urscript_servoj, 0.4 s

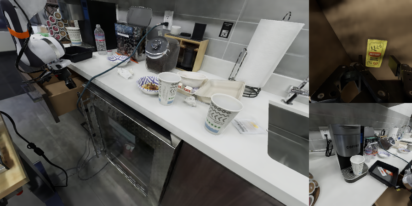R joints -11 38 27 -134 -96 142 121, 440 119 -165, 25 -31 -92, 36 91 -21, 54. Camera 191 -675 313, 66 47 -59, 63 -77 9
servoj([-0.1948, 0.6693, 0.4791, -2.3353, -1.6814, 2.4793, 2.1060])
rq_move(100)

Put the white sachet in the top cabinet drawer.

servoj([-0.2589, 0.4317, 0.5971, -2.4869, -1.4793, 2.5093, 1.9917])
rq_move(97)
